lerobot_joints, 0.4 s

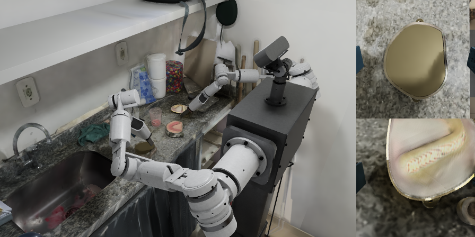R joints -33 43 28 -94 45 60 36, 591 -382 27, 64 10 -76, 17 -98 1, 94. L joints -150 -100 137 -63 -54 86 36, 540 52 115, 5 -48 -88, -100 -3 -4, 94. Camera -210 805 948, 48 -67 -56, -81 -59 0
{"right_j1.pos": -32.9, "right_j2.pos": 43.5, "right_j3.pos": 27.8, "right_j4.pos": -94.1, "right_j5.pos": 45.2, "right_j6.pos": 60.3, "right_j7.pos": 36.4, "right_grip.pos": 100, "left_j1.pos": -149.6, "left_j2.pos": -99.6, "left_j3.pos": 137.2, "left_j4.pos": -62.8, "left_j5.pos": -53.8, "left_j6.pos": 86.2, "left_j7.pos": 36.4, "left_grip.pos": 100}

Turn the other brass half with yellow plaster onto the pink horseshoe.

{"right_j1.pos": -32.7, "right_j2.pos": 45.9, "right_j3.pos": 27.9, "right_j4.pos": -93.1, "right_j5.pos": 43.7, "right_j6.pos": 61.0, "right_j7.pos": 37.2, "right_grip.pos": 100, "left_j1.pos": -150.3, "left_j2.pos": -100.0, "left_j3.pos": 137.0, "left_j4.pos": -61.5, "left_j5.pos": -54.1, "left_j6.pos": 86.3, "left_j7.pos": 36.6, "left_grip.pos": 100}
